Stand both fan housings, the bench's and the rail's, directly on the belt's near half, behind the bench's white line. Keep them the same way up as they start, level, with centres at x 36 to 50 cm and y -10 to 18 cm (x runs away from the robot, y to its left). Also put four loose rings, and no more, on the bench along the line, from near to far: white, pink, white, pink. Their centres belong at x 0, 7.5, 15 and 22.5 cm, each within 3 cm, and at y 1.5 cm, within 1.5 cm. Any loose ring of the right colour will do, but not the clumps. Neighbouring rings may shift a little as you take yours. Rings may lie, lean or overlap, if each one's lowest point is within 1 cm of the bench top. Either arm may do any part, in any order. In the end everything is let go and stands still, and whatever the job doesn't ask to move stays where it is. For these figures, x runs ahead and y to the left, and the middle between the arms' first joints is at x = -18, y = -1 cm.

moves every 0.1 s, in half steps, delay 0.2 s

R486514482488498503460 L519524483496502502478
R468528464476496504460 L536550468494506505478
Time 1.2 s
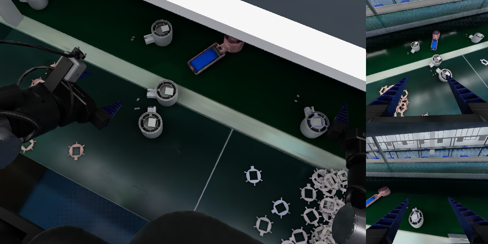C570 R598664319529527592595501469104e552659196 L453666333552561560574502433104e387638236

R446544439459494507467 L562574448487510506488
R431558419447492513486e550488480 L573590437486510508500
R424560413442490513495e566482490 L568580441487510506500
R422560414441488509500 L558564452488508503500
R419558416442490513500 L529534476495504502500
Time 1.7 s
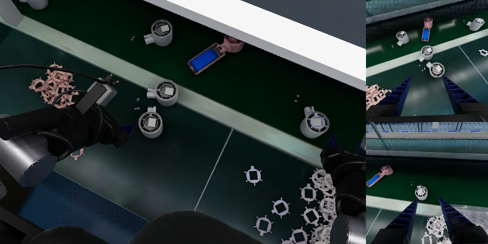C570 R584678301520564574597499475056e556657195 L466684321551569551570501428082e392643234

R420558415442490513500 L511510491
R423560416444490512500e534484537
R424560418445490514500e602448533
R446548432455490507500
R468536448466492502500
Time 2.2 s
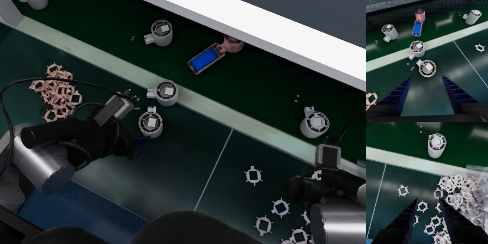C570 R562694278504595532599502483056e565653203 L469688318551571548568500427082e395646234

R480518476482496504500e530476519
R502504495e517486508
hold
hold
hold
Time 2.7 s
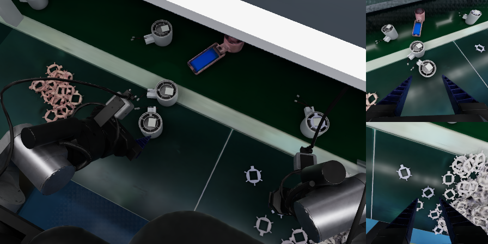C570 R558699272502599517599500487056e577647206 L469688318551571548568500427082e395646234

R499522498
R498544496
R500554489 L511522510
R500550491e521486488 L522544519
R499534494e529480496 L529552522
R505520496 L530550524
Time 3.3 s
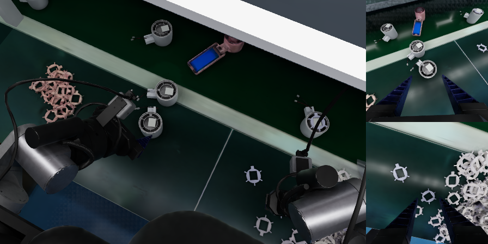C570 R558708271501598517599501486056e577647204 L471693320551571549569500427082e397647235

R499508498 L523540518
R501502497 L515530513
R501502497499500498470e520484504 L508514507500500500469
R501502497499500498470e523480507 L504502505500500500469
R501502497500498500482 L503498503500500500481
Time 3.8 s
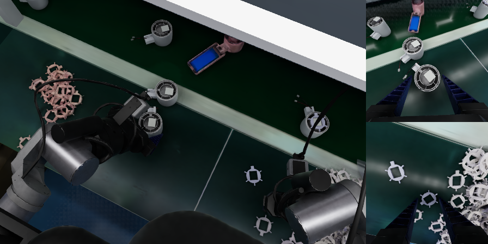C570 R558710271502598517599500486044e580645204 L476702324551571548569500427070e403651238

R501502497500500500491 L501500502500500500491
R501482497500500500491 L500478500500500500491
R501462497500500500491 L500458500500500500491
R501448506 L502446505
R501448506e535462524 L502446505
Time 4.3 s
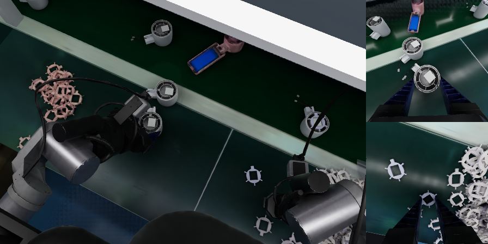C570 R558707270502599516599500487035e583642205 L476699323551571548569500427061e403651239

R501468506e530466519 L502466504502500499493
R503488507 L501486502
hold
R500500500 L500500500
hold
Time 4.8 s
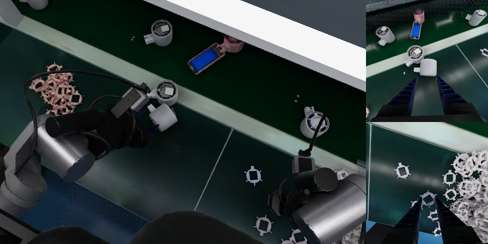C570 R558701271502599517599500487035e587638207 L477692324551571548568500427051e402651240

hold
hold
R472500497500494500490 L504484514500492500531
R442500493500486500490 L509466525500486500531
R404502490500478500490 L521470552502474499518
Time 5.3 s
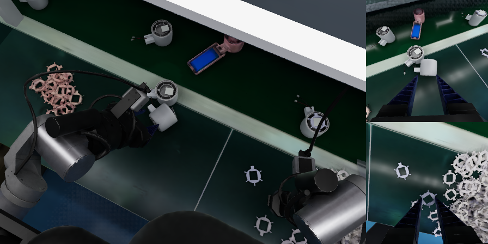C570 R557701270502598517599500488035e586638209 L476692324549572549571500429063e405652242

R381502488500472500490e474504560 L523488571502462499500
R367502487500468500490e469500573 L528500558501468497500
R372502487499468498490 L522502545501476497500
R370502484500468500490 L511502524499488498500e504498533
R373502485500470500490 L505500506e476490530
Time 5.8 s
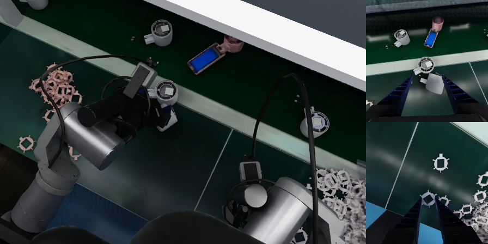C570 R523702267497599517599500515036e575641222 L481688339535571562587500452081e417658249

R391518485499474498490e441494568
R408532491499478498490e453486561 L504498500
R455538496501486497490 L503498503
R487536499 Le489494514
R504522498e506490508 Le488494512
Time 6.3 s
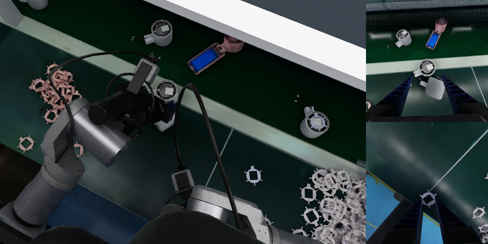C570 R500707264494598516595500533035e563643234 L481688339534571562588500452081e416657252

R503508497e508488512
R503502503
R503502501
hold
hold
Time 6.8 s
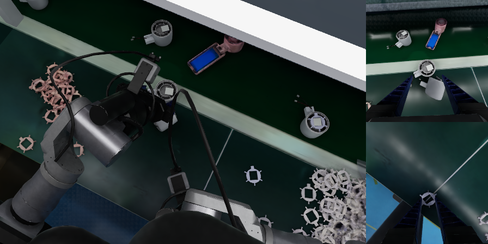C570 R501710264494599516595500533036e563642235 L481688339534571562588500452081e415657253

hold
hold
hold
R500498500500500500515 L508520512
R500498500500500500515 L514542527
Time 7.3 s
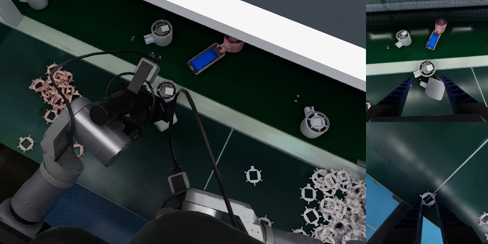C570 R501710264495599516595500533036e563641236 L481688339534571562588500452081e416657253

R506464504500502500511 L516552530
R512430508e519454542 L518552529
R550440539502508499507e549438535 L514542522
R589464567504514498506 L509532516e502496519
R608486575502520499500 L504516509501500502470e494494516
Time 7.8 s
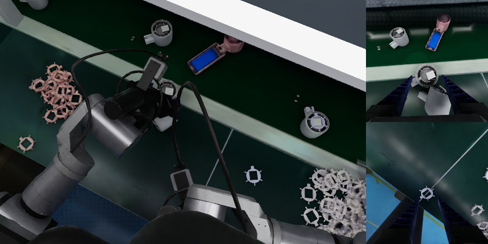C570 R508700268496599516596500528054e570634238 L485700347535570562588499452081e418657256

R606496575501520502500 L499506503501500502470
R609498572500522500500e553460485 L500500500500500500482
R609498572500522500500e541462488 L500500500500500500490
R589498561502516499500 L502480504500500500490
R569498546502514499500 L504460509500500500490
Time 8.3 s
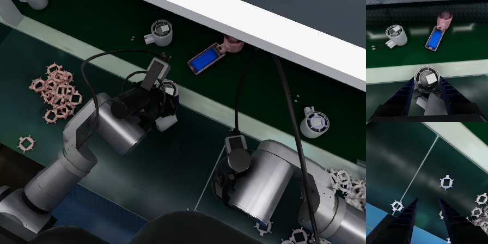C570 R533699285498599516599500513055e581626236 L486701347534571562588500452061e418657259

R532498523500508500500 L507446515
R510500509 L505446515
L502466510
L501486506
hold
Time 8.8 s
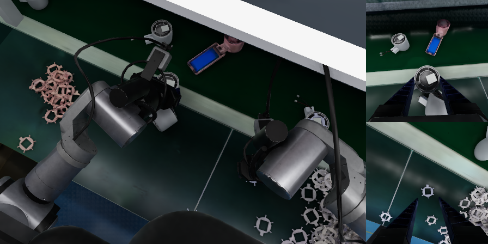C570 R542699291499599517600500506055e584623235 L487692350534570562587500452061e419656263

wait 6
R500522500
R501544502500498500500
R500552496
R501546497
R501534497
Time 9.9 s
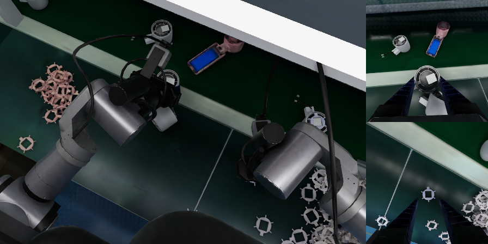C570 R542705292499598517600500507055e583625235 L487691350534571562588500452061e419656263

R500522496
R499510498
R499506498
R501502497500500500471
R501502497500498500471
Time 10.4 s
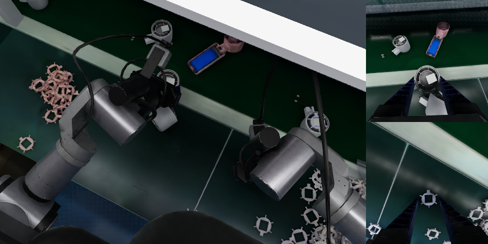C570 R542710291499599517600500507055e582627234 L487691350534571562588500452061e419656263

R501502497500500500483
R501502497500500500491
R501482497500500500491
R500460500500500500491
R500448504
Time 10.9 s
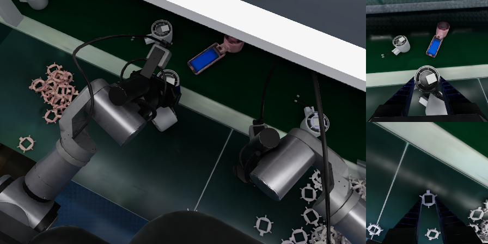C570 R542709291499599517600500507035e582627234 L487691350534571562588500452061e419656263

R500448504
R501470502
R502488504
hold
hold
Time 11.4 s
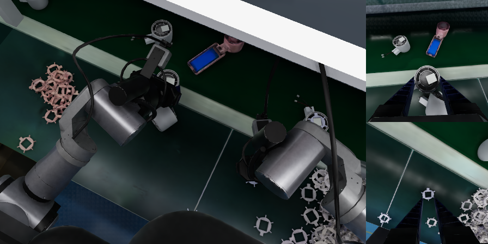C570 R542701291499599517600500507027e584624235 L487691350534571562588500452061e419656263

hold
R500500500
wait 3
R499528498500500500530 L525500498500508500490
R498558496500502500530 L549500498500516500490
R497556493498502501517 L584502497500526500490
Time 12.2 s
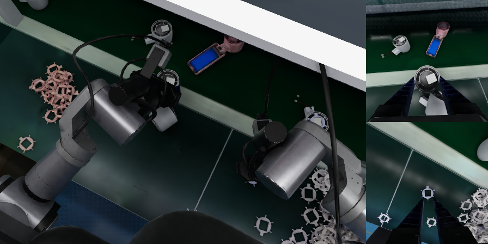C570 R542702292499598518600500507039e584624235 L488691350535571561587500450061e421655265

R498536495 L607502498500534500490
R499516498 L621502496500538500490
R498508496 L623502496501538502490
R498502501500500500471 L625502495501540502490
R498502501500500500471 L625502497500540500490
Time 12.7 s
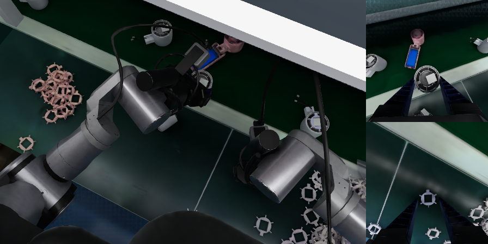C570 R542710291499599517600500506055e582628234 L515691349552571548568500427061e431652276

R500502500500500500483 L622504498500538500490
R500502500500500500491 L622504498501536502490
R500482500500500500491 L619508497499536503490
R500460500500500500491 L617512498498536501490
R500446504 L580538502501524502490
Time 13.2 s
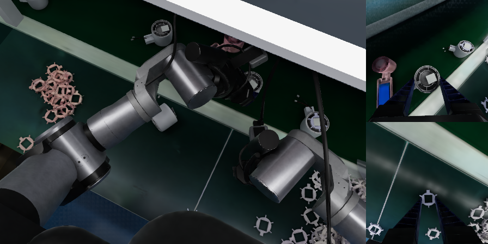C570 R542710290499599517600500506036e582627234 L548691347566570526537500407061e450643289

R500446504 L547564501501514502490
R501468502 L516562497497506503490e545468504
R501488502 L501542502e524478505
L494524505
L496512500
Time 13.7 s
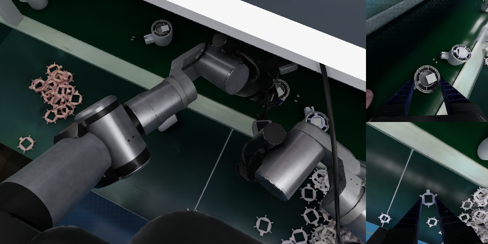C570 R541701291499598517600500506036e584624235 L561701347569570517525499403061e467632293

hold
hold
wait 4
L500498500500500500521
L499498498500500500521
L483464497500500500515
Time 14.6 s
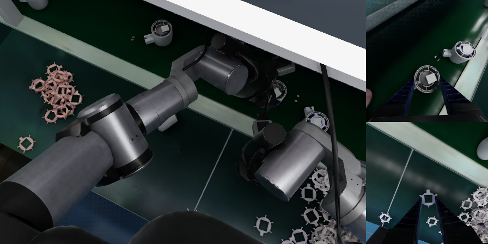C570 R542700290499599517600500506036e584624235 L561702347568571517525500403067e465632293

L466432493
L434426484499496507500
L405440468495490513500
L379470464493486518500e396512512
L375490461490482522500e407506507
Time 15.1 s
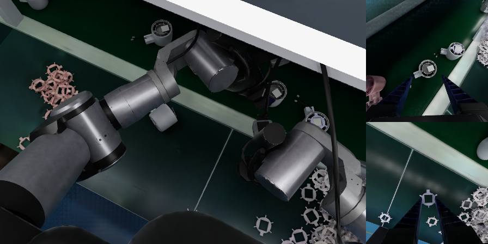C570 R542700291499599517600500506036e584624235 L546690344563576518530498405082e450635296

L367502461490482526500
L368498460489482525500
R473502508 L366498466489480525500
R445504514 L368498465489480525500
R411508522 L370498464489480525500
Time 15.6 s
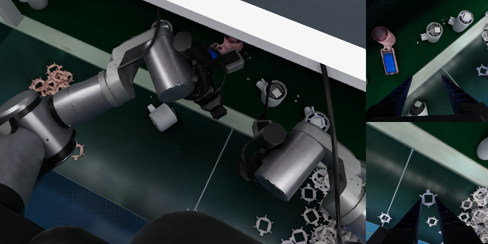C570 R540700291499599517600500506036e581624237 L512689335541589519547497412082e428636296

R399512528 L371498466489480525500
R414528523 L398498473491484519500
R439544516500498500490 L424498481493488514500
R470542507 L460500489497494508500
R489536500 L488500497e481472511
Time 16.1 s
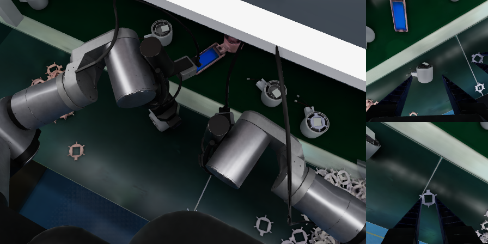C570 R519705297499598518600500506036e568628245 L483689327520597514561499421082e415633295

R499522498 Le486474513
R497508497 L497498503
R497502499
R497504499
R497504499
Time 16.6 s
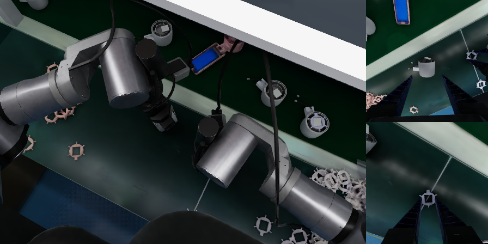C570 R518709297499598517600500507036e565630246 L482689327519597515562500421082e412630296

R497502499
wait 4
R499500498500500500515 L509520505491500510487
R500498500500500500515 L516540512482500523487
R504468498500500500510 L519550513472500535493
R507436497 L513554514467498543500e643466546
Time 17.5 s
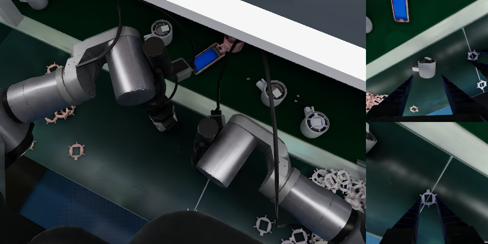C570 R517710297499598517600500507049e567629245 L483693328511599508561500421070e421629298

R540426482 L507544510468498545500e653454533
R570434460506500499500 L497532512469498544500
R590452447506500499500 L494526505477498532500
R589462439505498502500 L492522501485496524500e637464469
R595466438504500500500 L495510502494496511481
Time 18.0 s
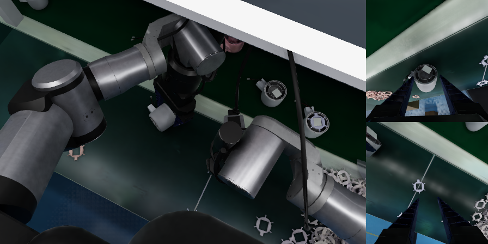C570 R530695289499598520600500507049e579623238 L485704329476595481560499420069e453623304

R591466440504500500500 L494498505500496504481
R590466442507500501500 L497498503500500500490
R590466442507500501500 L503500501500500500491
R571474453 L502500499500500500491
R554480465
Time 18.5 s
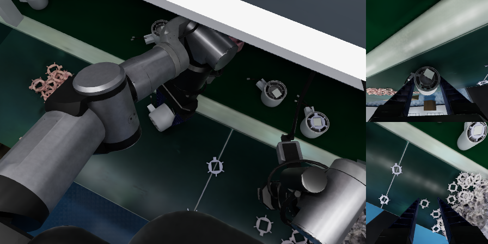C570 R555686274498597524600500507049e598615217 L484706329472593478562500422061e465620302

R527490481 L503482501507500492490
R508496494 L504466505512500484490
L512468508524504465490e342500540
L522480505534504454490e337494522
L517486503538506452490e346502499
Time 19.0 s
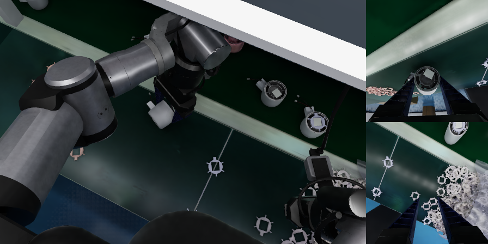C570 R561684269498597525600500507049e603609207 L486701331485598487564500423061e448621304

L522486499538506452490
L522484501536504453490
L522484499533504452490
L519482503533502452490
L517484503536502453490
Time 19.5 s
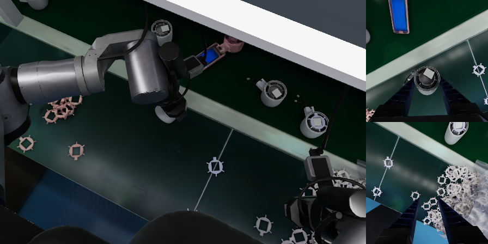C570 R561684269498597525600500507049e603609207 L491697335527594522562501422061e414622300

L516484502534502454490
L514486498532500453490
L514486502534500454490e452562397
L513490501532500455490e474578382
L504494505524498465490
